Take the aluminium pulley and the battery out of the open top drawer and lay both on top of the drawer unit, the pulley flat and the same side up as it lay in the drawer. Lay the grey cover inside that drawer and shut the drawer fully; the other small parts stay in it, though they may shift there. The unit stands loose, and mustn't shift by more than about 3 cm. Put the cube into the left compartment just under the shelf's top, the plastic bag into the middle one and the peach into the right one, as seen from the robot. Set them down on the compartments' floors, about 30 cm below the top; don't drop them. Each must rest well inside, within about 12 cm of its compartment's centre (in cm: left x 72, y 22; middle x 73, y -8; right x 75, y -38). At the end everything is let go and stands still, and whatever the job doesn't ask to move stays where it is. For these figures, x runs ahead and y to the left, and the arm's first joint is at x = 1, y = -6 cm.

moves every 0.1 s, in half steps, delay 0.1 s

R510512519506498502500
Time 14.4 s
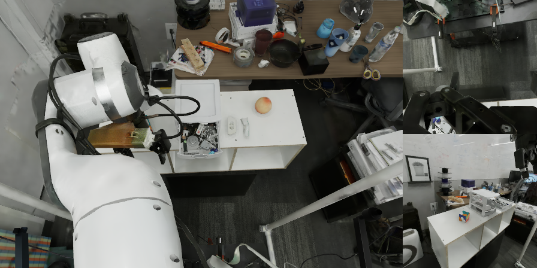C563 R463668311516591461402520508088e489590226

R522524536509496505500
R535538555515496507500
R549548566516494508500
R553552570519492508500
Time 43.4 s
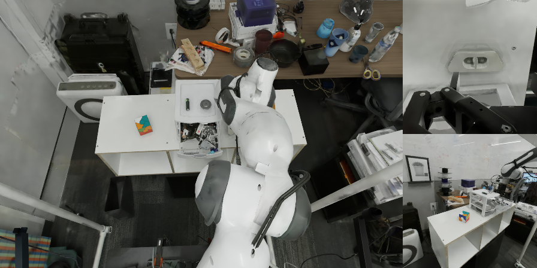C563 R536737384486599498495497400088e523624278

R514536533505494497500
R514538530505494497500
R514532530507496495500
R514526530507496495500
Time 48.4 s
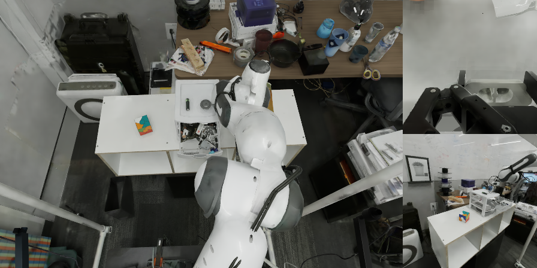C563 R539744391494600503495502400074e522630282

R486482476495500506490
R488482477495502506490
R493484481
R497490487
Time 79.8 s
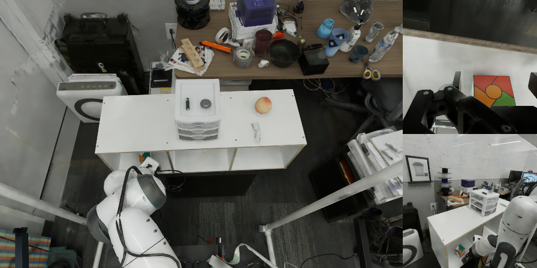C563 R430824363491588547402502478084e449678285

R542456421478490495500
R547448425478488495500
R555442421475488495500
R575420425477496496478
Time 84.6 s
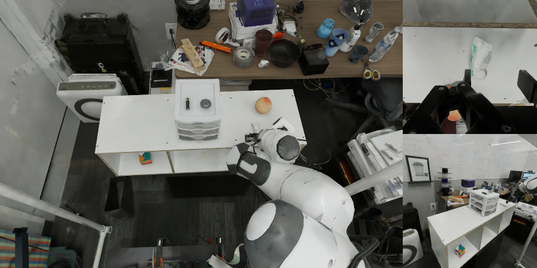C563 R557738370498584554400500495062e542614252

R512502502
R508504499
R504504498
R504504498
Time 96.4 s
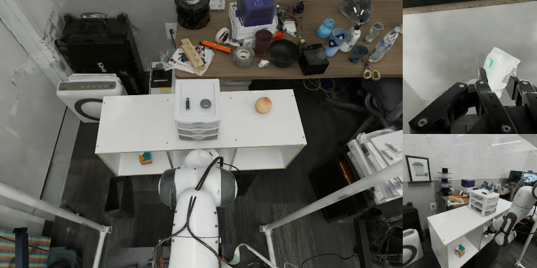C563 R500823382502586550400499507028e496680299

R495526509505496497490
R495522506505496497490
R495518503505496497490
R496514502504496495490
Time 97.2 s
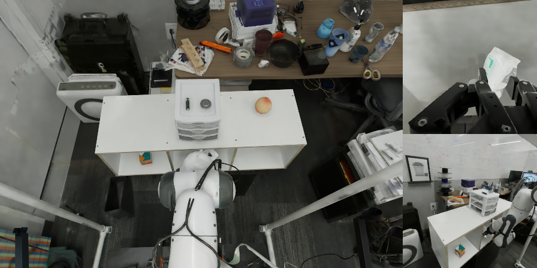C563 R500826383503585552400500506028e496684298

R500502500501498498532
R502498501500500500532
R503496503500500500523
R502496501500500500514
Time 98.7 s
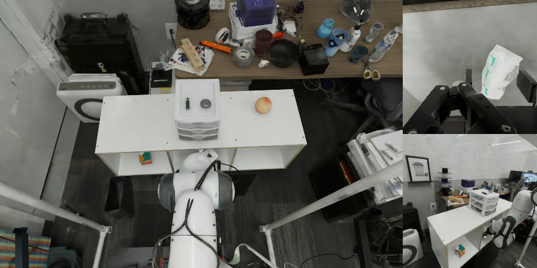C563 R500826383503585553400500506060e495685298

hold
hold
hold
hold
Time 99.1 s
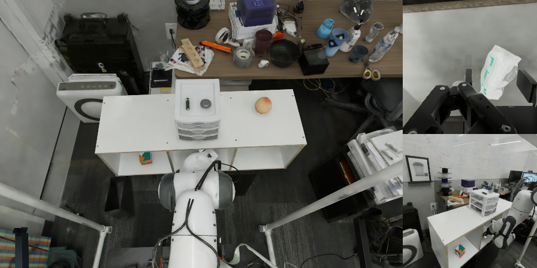C563 R500826383503585553400500505060e496685298

hold
hold
hold
hold
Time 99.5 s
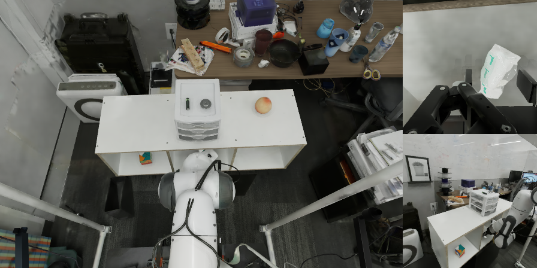C563 R500826383503585553400500505060e496684298

hold
R499494476496500499500
R499486455492500501500
R502478429486500501500
R503470414483500502500
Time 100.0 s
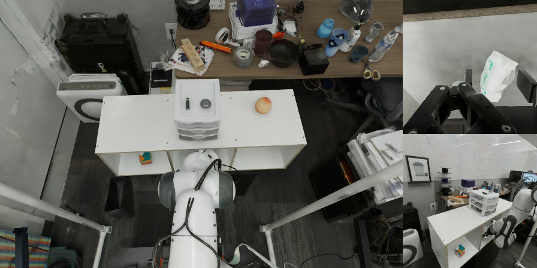C563 R500826380502586551400500505060e496682298

R507464407482502503500
R514462402482504503500
R519462399482504503500
R524464398479504503500
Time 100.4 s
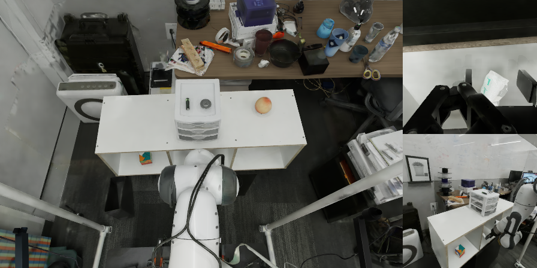C563 R501823367502591542400499505060e498672299

R539440400479506503528
R551418404478508505528
R561386426482510503525
R569364445487510503516
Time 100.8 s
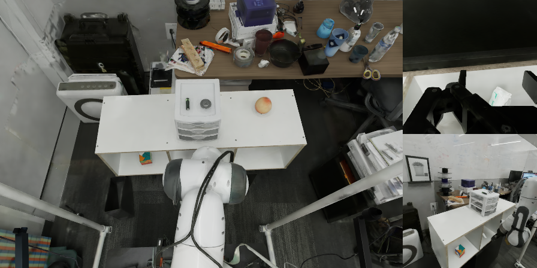C563 R506817353501594533400499507076e502660298

R568350465492510501507
R566348477494510501500
R564348485494510501500
R563350490497510500500
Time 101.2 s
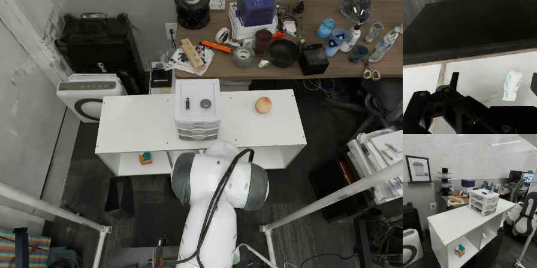C563 R516797348502596529401498512088e510640291

R563350493497510500500
R565350494497510500500
R570352503497510500500
R574354514500510500500
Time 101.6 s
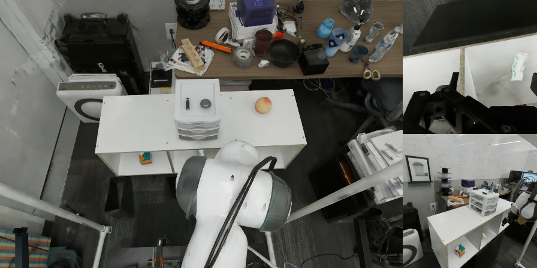C563 R525777347503596526401498516088e514622279

R580362535503510500500
R582370552504508498500
R582388576513502497500
R583400600521496497500
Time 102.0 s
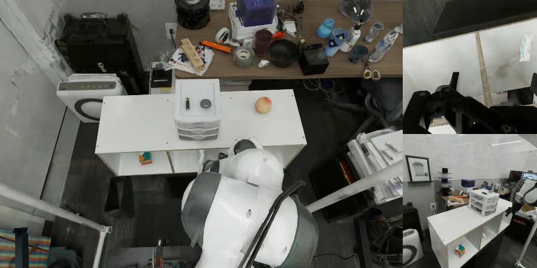C563 R536757349504596526402499519088e518610266

R577428611524496496500
R572450611523496498500
R563464612523496498500
R543484593516498500500
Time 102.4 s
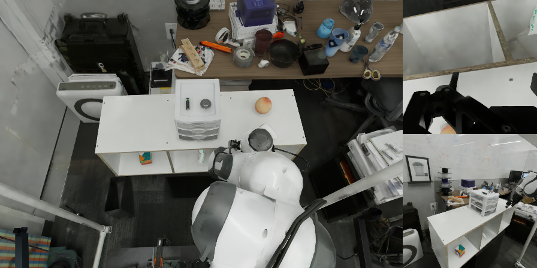C563 R546745360505593536401500515088e522607260

R545490597517500501500
R547490604517500501500
R555484616520498501500
R549490598517500501500
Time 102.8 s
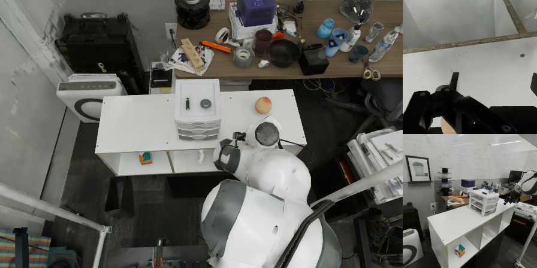C563 R551741369505591541401500513088e526610262

R553490599517500501500
R555488603518498500500
R559484614521498499500
R549490595517500501500
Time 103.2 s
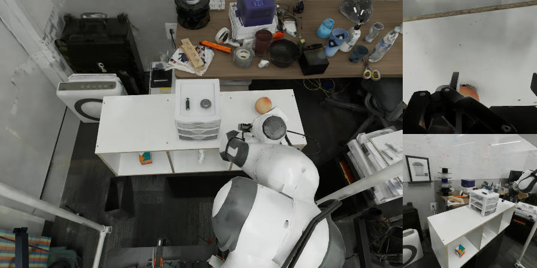C563 R556738379505588547401501510088e530614263

R548492592517500501500
R545494587516500503500
R545492584514500501500
R544494578514500501500
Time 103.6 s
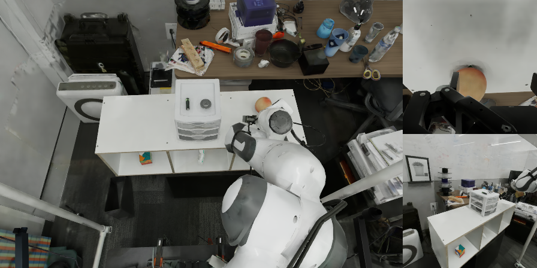C563 R561736388505585552400501508088e534618265

R541498570513502500500
R534502559512502502500
R529502553509502502500
R527502549509502502500
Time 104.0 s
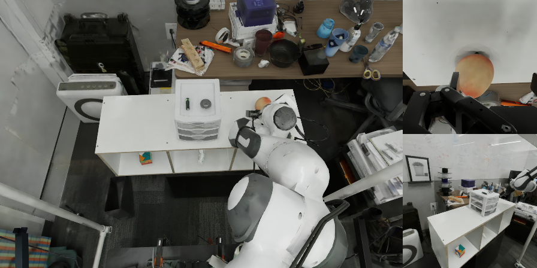C563 R564734394505583556400501506088e536622267

R529502547509502502500
R530502545509504502500
R530502545509504502500
R530502543507504504500
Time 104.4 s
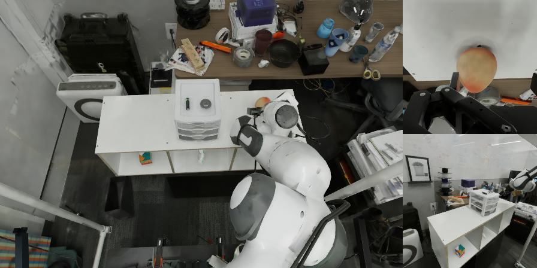C563 R565733397504582557400501506088e538624267

R525504539507504504500
R523506532506504502500
R521508528506504502500
R520508527506504502500
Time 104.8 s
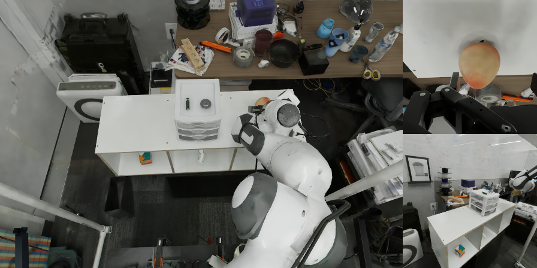C563 R566733399504581558400501505088e539625268

R520506527506504502500
R520506527506504502500
R518506525504504501500
R513504519
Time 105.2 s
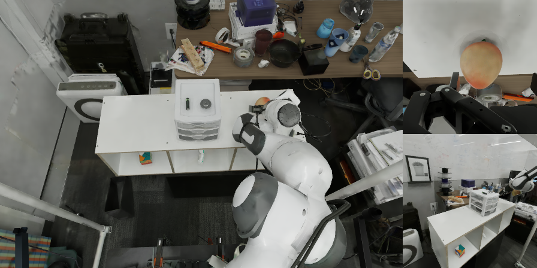C563 R567733400504581559400501506088e539626269

R507500514
R501498508
R497496503
R494496501
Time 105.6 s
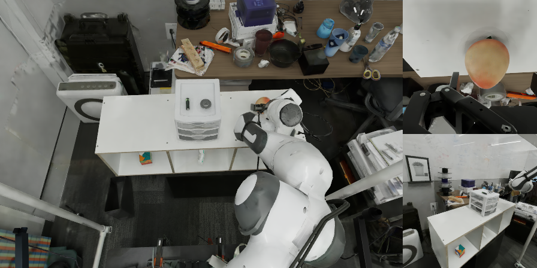C563 R569734402504580560400500507088e540629270

R497496497
R498498496
R502498494
R502498494
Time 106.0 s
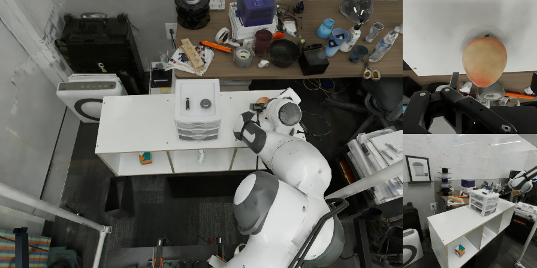C563 R568734403504580560400500507088e540629270

R502498494
R502498494
R501496496
R500496497
R498496496
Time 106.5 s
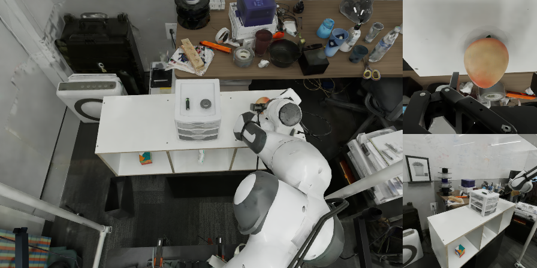C563 R569734403505580560400501507088e540629270

R498496496
R498498496
R498500496
R497502495
R498502496
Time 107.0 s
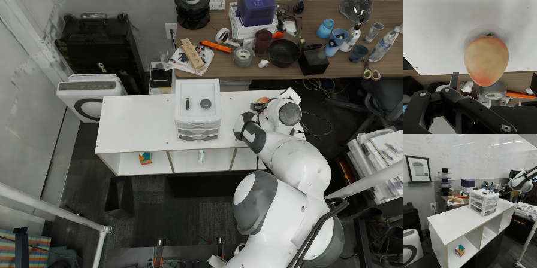C563 R569734402505580560400501507088e540628270

hold
R504516514
R511530530
R512554549
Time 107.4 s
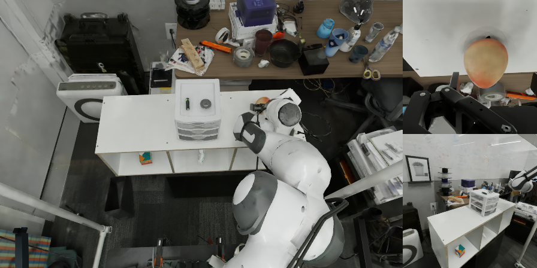C563 R569734402505580559400501507088e539629270

R512572567
R511582574
R510586576
R513572566
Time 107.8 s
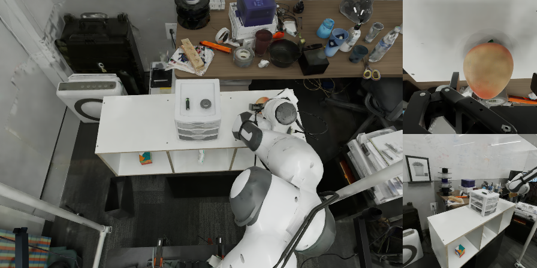C563 R569741407505580559400501507088e539635275

R515558554
R517538540
R515526528
R513520521
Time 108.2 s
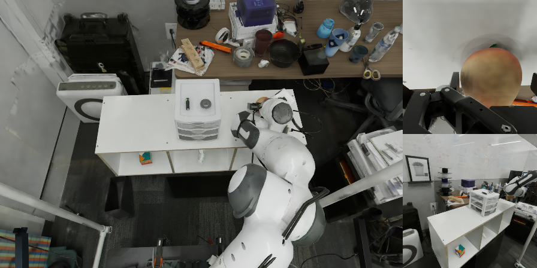C563 R569747412505580560400501508088e539643279

R510518516
R507520514
R508516512
R508510512500498500460
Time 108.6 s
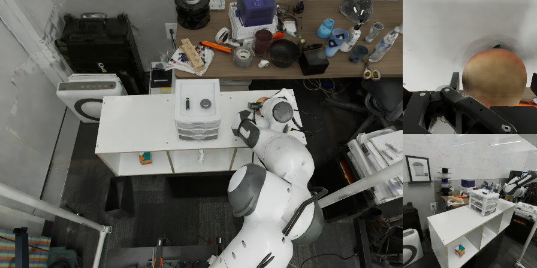C563 R570749413505580559400500508088e539645280

R505504509502498501460
R502498507502498501460
R497494503502498501460
R498480493502498501460
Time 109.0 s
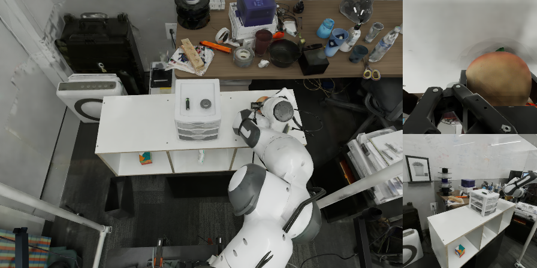C563 R571750415505580560400500507070e540647281

R499464489500500500460
R500440482500500500460
R499420473
R496418468
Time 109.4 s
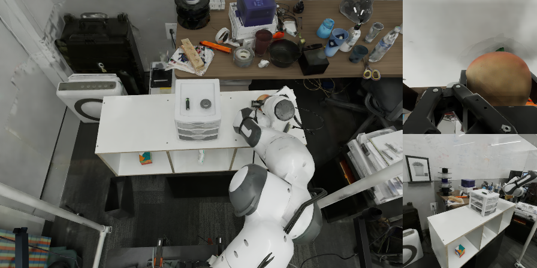C563 R571746416505579561400500507070e540646280

R492428460
R489452460493500502490
R488474461495500503490
R487488466
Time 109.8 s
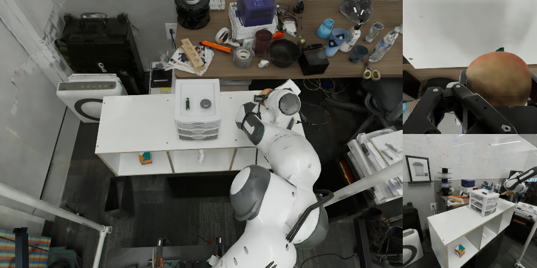C563 R572737416505579561400501507070e540641278

R487494469
R490494471
R490492474
R491492477
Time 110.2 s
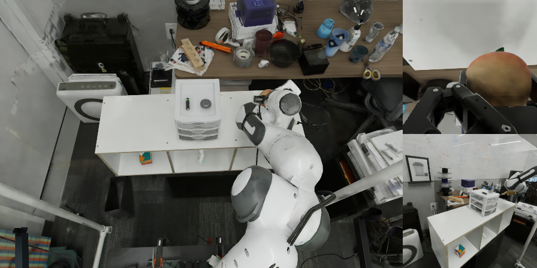C563 R571737415504579561400500506070e540639277

R491496480
R489502485
R491506492
R496506499
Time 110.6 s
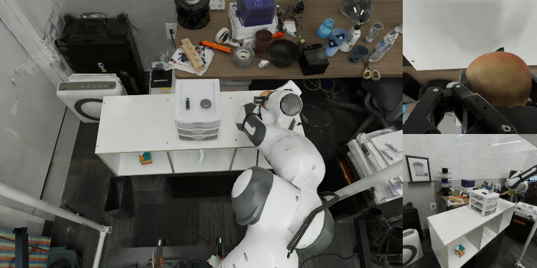C563 R571735412504580560400500506070e540636275

R500504503
R503502505
R505500507
R505500507
R505500507
R503500505
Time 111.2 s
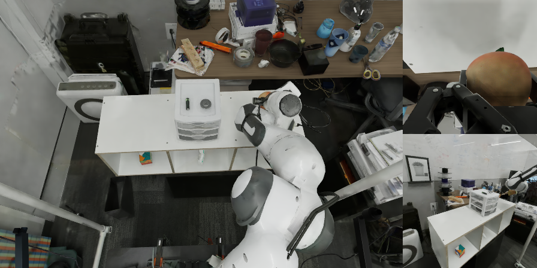C563 R570736411503580559400499507070e540636275

R503502505
R503502505
R502502504
R502502504
R502506481497506500490
R503508456493510502490
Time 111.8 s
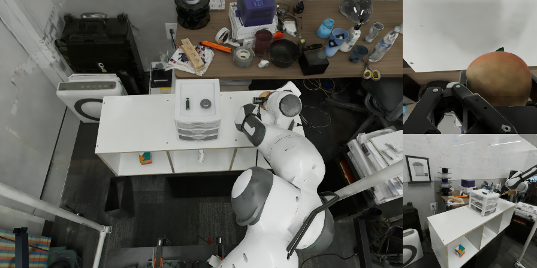C563 R570735411504580560400499507070e540635275

R502512426487514503490
R498508402483516504490
R494500388482518503490
R492494381482518503490
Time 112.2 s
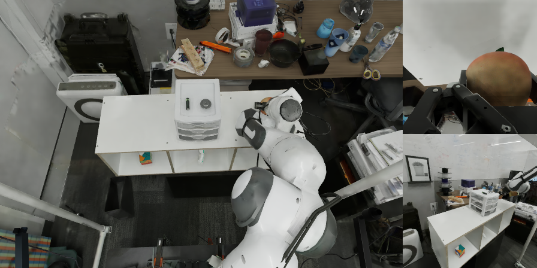C563 R572739404505582556401497514070e539633273

R488492376481520505490
R488494373481520505490
R488492402485514503490
R486492400485514503490
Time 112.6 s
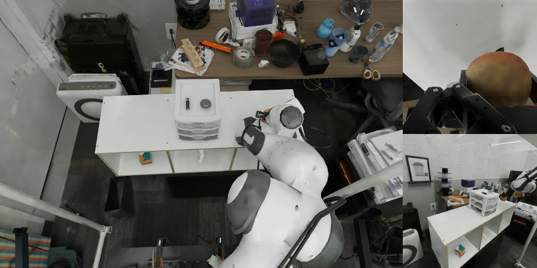C563 R572740390508587549403495523070e536624269

R486494398483516502490
R487498388482518503490
R486494410485512503490
R486494408485514503490
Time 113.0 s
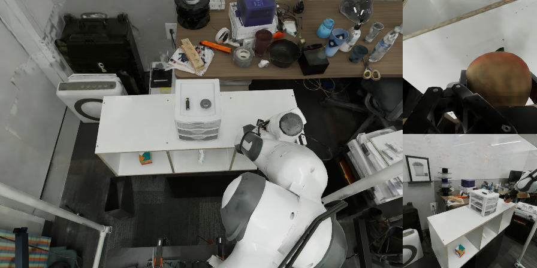C563 R573741378510590543405495531070e533618266

R486498400483516504490
R487504388479518506490
R484500409482514506490
R485510412481514505490
